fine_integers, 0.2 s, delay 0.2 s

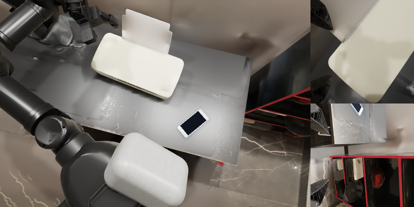R 273 -443 208, 75 31 -59, 39 -92 2, 92. L 369 530 213, 22 -13 -97, -81 52 -26, 92. Camera 149 13 1102, 15 15 -98, 70 -72 0
27302,-44334,20823,-26051,-5438,-13305,9240,36871,53032,21295,-14301,26244,-3428,9227

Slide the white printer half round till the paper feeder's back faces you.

27302,-44334,20823,-26051,-5438,-13305,9240,35887,54307,21310,-14778,25949,-3647,9200
